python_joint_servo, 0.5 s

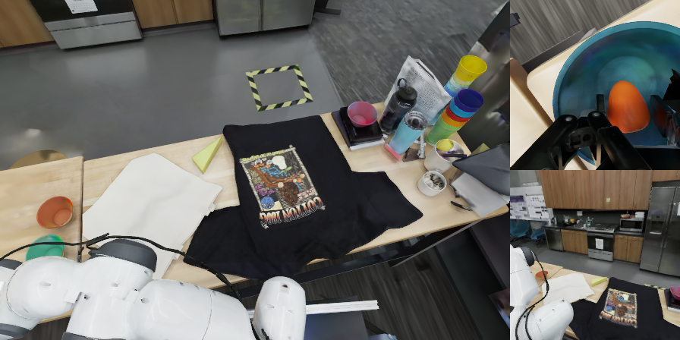R joints 70 50 2 -81 -5 131 99, 216 684 28, 0 -3 -100, 41 91 -3, 47. Camera 3 42 1092, 48 -6 -88, -12 -99 0
arm.servo_j([1.230, 0.877, 0.043, -1.417, -0.079, 2.283, 1.733])
arm.gripper.move(0.047)

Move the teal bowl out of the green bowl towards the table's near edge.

arm.servo_j([1.259, 0.876, 0.006, -1.423, -0.039, 2.312, 1.726])
